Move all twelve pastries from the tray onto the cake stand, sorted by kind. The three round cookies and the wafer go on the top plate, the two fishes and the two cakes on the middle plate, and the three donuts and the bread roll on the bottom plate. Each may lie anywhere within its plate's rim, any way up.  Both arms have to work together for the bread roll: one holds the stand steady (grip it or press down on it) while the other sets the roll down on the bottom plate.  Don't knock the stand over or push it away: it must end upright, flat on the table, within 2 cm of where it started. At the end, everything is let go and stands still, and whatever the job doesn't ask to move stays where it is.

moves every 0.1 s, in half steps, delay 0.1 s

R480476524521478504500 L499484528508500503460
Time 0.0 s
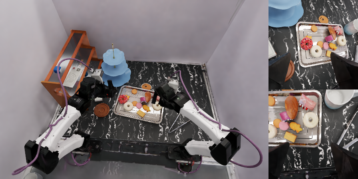C556 R547695365510575565598506479091 L466684379543547577590469469091

R461452546543456509500 L498470559519500508460
R450448562563430507500 L491454606528496515470
R443444568579412508500 L487428644538494518500
R449462566587406503500 L482408673547492521500
R452474561589404501500 L477402681549488523500
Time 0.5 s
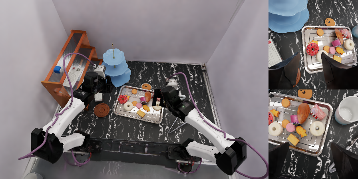C556 R544695369487560579599510509091 L465687391538550578592477469050

R459500553581412501500 L475406676547488525500
R467516548570418500500 L474416670543488526500
R474520539559434504500 L478430651537488522500
R479516532551444505500 L481440637532490521500
R482506524541456506500 L486444614528492515500
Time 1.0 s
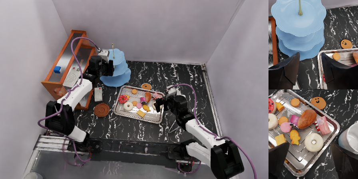C556 R545711374455540580588502548091 L462682421527543586596495472050

R486500520535466506500 L489448602525492511500
R494502517525478503500 L492452579523494506500
R499514508512486503500 L495456563519494504500
R499502506510490501500 L495454543518496502500
R495488507512492503500 L493450533516496500500
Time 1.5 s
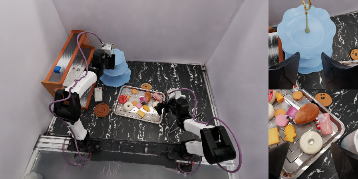C556 R547721375446537575581501558091 L463683435523541588596503474050

R491478509514492502500 L492448523516496498500
R491478507514494502500 L492448523516496498500
R493482507512494501500 L492454521516496498500
R494484505510494501500 L492454521516496498500
R494484505508496501500 L492458519514496499500
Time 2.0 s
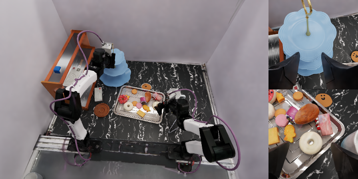C556 R547720375444535575580500559091 L462681436523539589596503474050

R496490504506496501500 L495470513510498501500
R498494502 L499486506
hold
L500506498
L502506498
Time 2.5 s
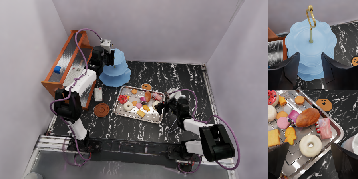C556 R546718376442531575579498561091 L461676438522533592597504476050

L502506498
L502506498
L502506498
L502506498
L502506498
L502504498
L502504498
R495494513510502501500 L508508517498500498495
R491486527521504504500 L512514535498502498495
R485508532521502504500 L518516552498502498490
R484524534517504504500 L518512558500502498490
R480532524510502503500 L517500550502502498490
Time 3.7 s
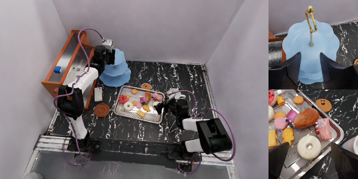C556 R545723378442530576579497561091 L463680445521536591597505475038

R480528518506500503500 L516492540502502498491
R483516514508502503500 L513488529502502498494
R485514514506502501500 L511490523
R487510509 L508496515
R489506509502502502500 L507500511
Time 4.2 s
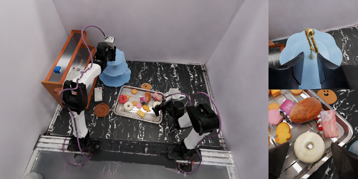C556 R543733378442533575579498562091 L465680452522534592597505476030

R491504509 L507502505
R490506505500502502500 L504500500
R490504505 L504498498
R491498507 L504496498
R493492509502502504495 L504496498
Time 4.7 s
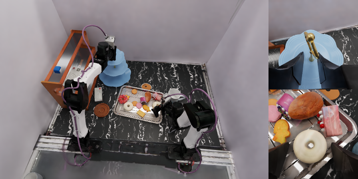C556 R543735378442534574579498562091 L465681453521534592597505476030

R493490507502502504495 L504496498
R493492507502502502490 L504496498
R493492509502502502490 L504496498
R493492507502502502490
R495492509502502502490
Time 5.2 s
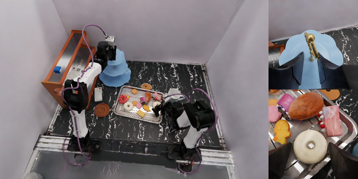C556 R543735378442534574579498562077 L465680453521535591597505476030

R497492508502502502490
R499492508502502502490
R497494506502500502490
R497494506502500502495
R496494504502498500495
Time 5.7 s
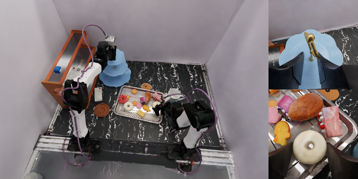C556 R543734379443533575579499561069 L465680453521535591597505475030

R500492498498500498495
R503490490492500497505
R504482483488500497500
R506478481485500496500
R504472483485500496500
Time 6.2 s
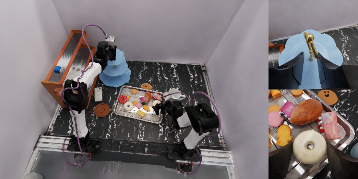C556 R542730379443532576579498561069 L465680453522535591597504475030

R504472485485500496500
R503470494492500497500
R502470500498500500500
R502490498
R503504494
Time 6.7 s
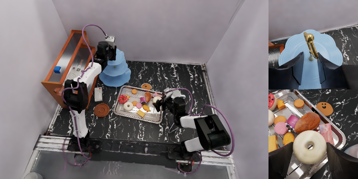C556 R542719380443530576579497561069 L465680453522535591597504475030

R503508494494500499500
R504506496
R504504496
R504504496
R504502498
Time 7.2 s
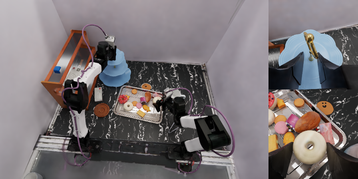C556 R542720380443531576579498561069 L465680453522535591597504475030

hold
hold
hold
hold
hold
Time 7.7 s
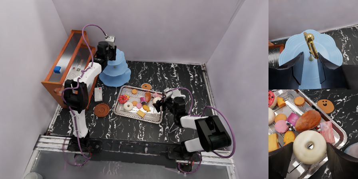C556 R542721379443533575579499561069 L465680453522535591597504475030

hold
R486470503502490502500 L500502500502500500495
R472442505504480504500 L500504500502500500495
R442422544509462511500 L500502500502500500490
R420426575512448515500 L498504500500500500490
R407454607510440515500 L500506498500500500490
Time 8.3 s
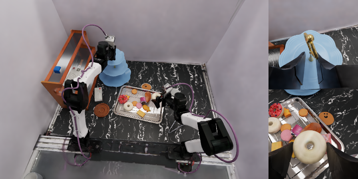C556 R536707387433524571572498569069 L465680453522535591597504475019

R404474617510436515500 L500506498500500500491
R403480623514438519500 L500504498500500500492
R405480629518438522500 L500506498500500500493
R409504628516446522500 L498506498500498500495
R415526626510452521500 L496506498500498502495
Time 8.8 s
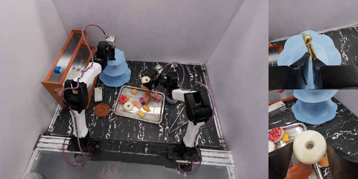C556 R519704417412511546546499589069 L466680453523534591597504474007

R425554607506462517500 L496506498500498500495
R431570590503470514500 L496506498500498500495
R440578561501480510500 L500508496498500500505
R444578542499486506500 L502508496
R446564518498490504500 L500508496
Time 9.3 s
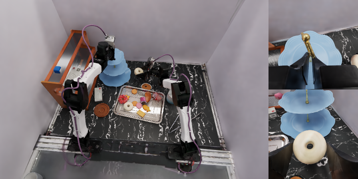C556 R510713438406502535535499594069 L465680453522533592597505475007

R446550504500490502500 L500508496
R461534492500492502500 L500508496
R475524493 L500508496
R487520491 L500508496
R489520493 L500508496
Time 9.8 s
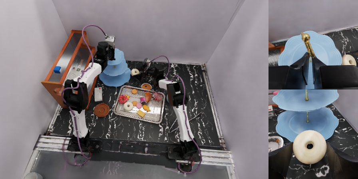C556 R504718440405501531531498595069 L465680453522533592597505475007

R489522493 L502506496
R491524493 L502508496
R491522491 L500506496
R491516491 L500506498
R491506493 L500506498
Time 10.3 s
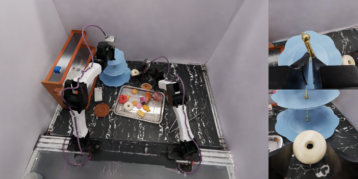C556 R503721440405501531531499595069 L465680453522533592597505475007

R495502494 L500506496
L500506498
R502504500 L500506498
R504504500 L500506498
R504504500 L500506498
R504504500 L502506498
R504504500 L502506498
R504504500 L500506498
R502504500 L500506498
R502504500 L500506498
R502504500 L500506498
R485498510495510490500 L500506498
R468492520492520483500 L498504498
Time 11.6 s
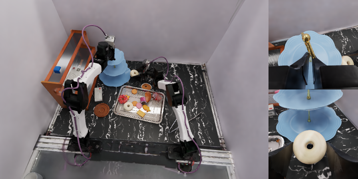C556 R502721439405501530530499595069 L465680453522533592597505475007

R444512518488520481500 L500506500
R424516518490516481500 L498504500
R424492520503508488500 L500504500
R436490525507506493500 L498504500
R462508522506506495500 L500504500
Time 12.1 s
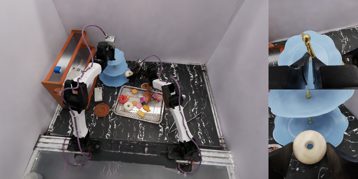C556 R489723440406509534534501594069 L465680453522533592597505475007

R478518520504506496500 L498504500
R486514516504504496500 L500504500
R483502514506502497500 L498504500
R485492512508502499514 L500504500
R487490509508502499510
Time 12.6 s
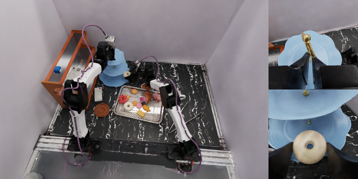C556 R487727442407510535535502594070 L466680453522534592597505475007

R489490507506502497508
R491488507506502497500
R491488507506502497500
R490490505
R494498503
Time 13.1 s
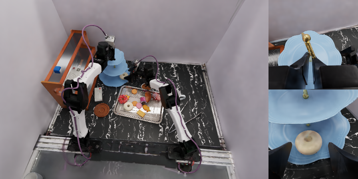C556 R486726443407510535536500593079 L466680453522534592597505475007

hold
hold
R502502502
hold
hold
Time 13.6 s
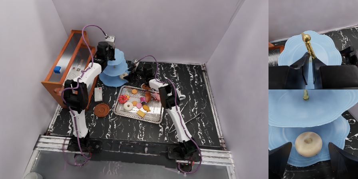C556 R485726443407511536536499593079 L466680453522534591597505475007

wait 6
R508460503508502503500
R515422504515504506500
R543406511517520508500
R572392516521538510500
R582392517519570512495
R587396523520598514495
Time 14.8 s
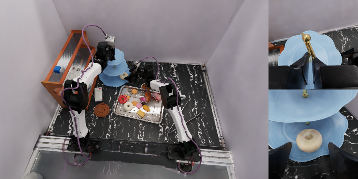C556 R490724441412511546546498589078 L466680453522534591597505475007

R557426506513606513490
R527454487507606511490
R484494464501584508490
R471522455496568504490
R484514467498554504490
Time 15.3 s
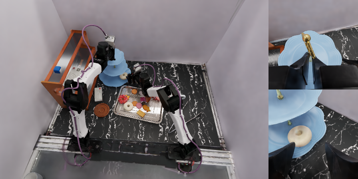C556 R490725437446514583584495555062 L466680453522534591597505475007

R500510484501544506490
R505514491501534506490
R501518494501526506490
R495516494501516506490
R485504494503506508490
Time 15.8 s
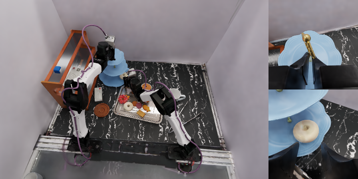C556 R488731434463516591592494539044 L466680453522534591597505475007

R486486500505502510490
R492478503505502512494
R492476503505502512500
R492478503505500512500
R492478501505500510500
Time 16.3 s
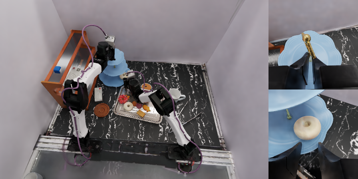C556 R487731434464516592592494538035 L466680453522534591597505475007

R492480501505500510500
R492482501505500510500
R494484501505500508500
R496490500
R498496498
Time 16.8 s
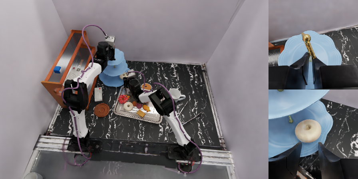C556 R487729435463512592593497537035 L466680453522534591597505475007

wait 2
R502504498
R502504500
R502504500
R502504500
R502504500
R502504500
R502504500
R488516501493492495500
R476528505487482491500
R469526511487466493500
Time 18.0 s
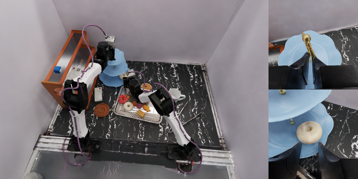C556 R485729435462512592592498538035 L466680453522534591597505475007

R469524513489450493500
R484524516491442495500
R500522522493438495500
R511524525493436493500
R506524519491434493500
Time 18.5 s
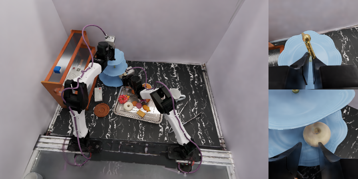C556 R481730438441515579580500560035 L466680453522534591597505475007

R500520514491434495500
R497520510491434495500
R499520510493444495500
R503520512493452495500
R508512517500466496500
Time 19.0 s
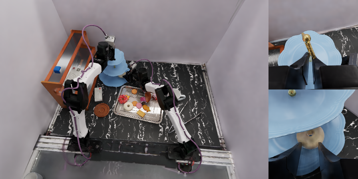C556 R482730445419516557557501582035 L466680453522534591597505475007

R511502523504478498500
R514506515502486498500
R513508505500490496500
R514510499498492496500
R512510499498494496500
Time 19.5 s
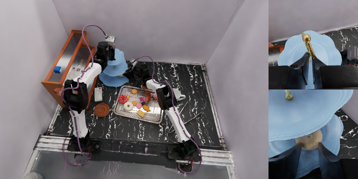C556 R482730449414514549549499587035 L466680453522534591597505475007

R512508501500494496500
R514508502
R512506503
R510508501
R504506500
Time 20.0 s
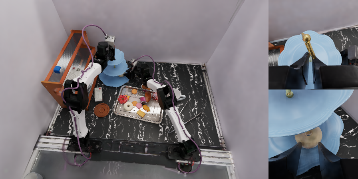C556 R484730449413515547547499588035 L466680453522534591597505475007

R498504498
R496502498
R496500498
R496496498
R498496500
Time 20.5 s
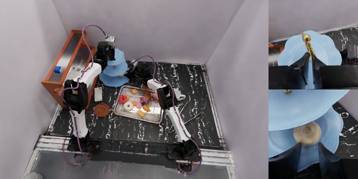C556 R484731449413516546547499588035 L466680453522534591597505475007

R500496500
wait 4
R504460500504500504500
R508424497511500505500
R523404487513498507500
R534380478515496506500
R569354470519502508500
R599342463523510508500
R607350444519530506540
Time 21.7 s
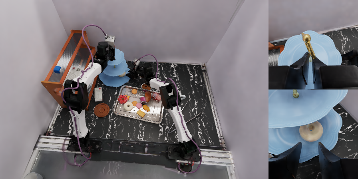C556 R490724444413517546547500588035 L466680453522534591597505475007

R597356431517546506540
R566376404513566505540
R540390385509580505517
R514420370505588508513
R504442365503590508500
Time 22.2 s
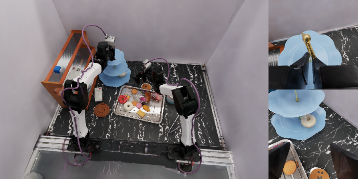C556 R505704421433518572573496568090 L466680453522534591597505475007

R511472376501592510500
R526498387499594510500
R529526394497590508500
R527546393496586504500
R519552395496572504500
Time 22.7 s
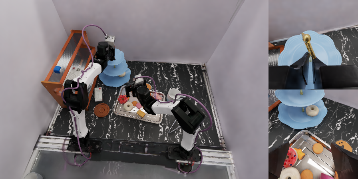C556 R498706395467520592594496534090 L466680453522534591597505475007

R513560398498562502500
R512570408496546500500
R511578416494534497500
R509564435494522497500
R507550449496512496500
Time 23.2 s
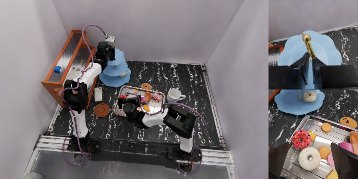C556 R492714378484520597599498516090 L466680453522534591597505475007

R513538468498510496500
R520530482497508494500
R523524487497508494500
R523522491499508494500
R523522491499508494500
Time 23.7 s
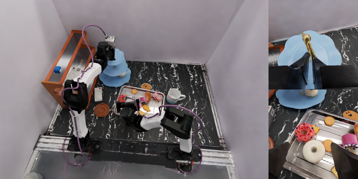C556 R491716375485521597599499516090 L466680453522534591597505475007

R523522491499508494500
R519518492499506494500
R511512493
R506504495
hold
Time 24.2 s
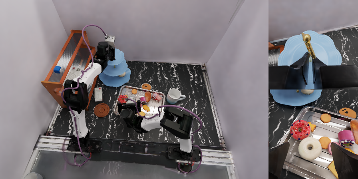C556 R493718374488521597599497513090 L466680453522534591597505475007

hold
hold
hold
R493514507500500504500
R486524516503500510500
R484542522503500510500
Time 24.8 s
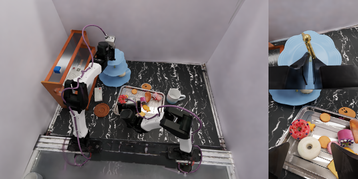C556 R494720374489522597599496512090 L466680453522534591597505475007

R485546526503500510500
R489534527503500510500
R486522524503500510500
R489510525503500510500
R486504524503498510500
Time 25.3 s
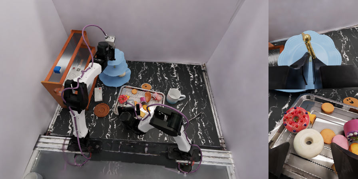C556 R493732375490523597599493512090 L466680453522534591597505475007

R486500524503498510500
R486496522503498510500
R484492520503498510500
R484486518503498510500
R482482518503496510495
